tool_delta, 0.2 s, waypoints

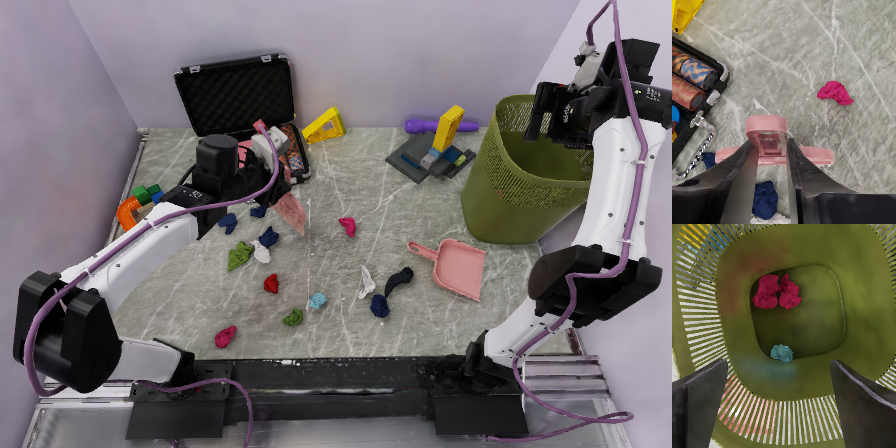R 432 531 528, 13 72 68, 98 0 -19, 79. L -98 642 492, 63 43 65, 72 0 -70, 22. Camera 858, 2 86 52, 100 -2 0

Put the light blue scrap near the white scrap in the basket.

R502502504499501500501 L500500500500500500478
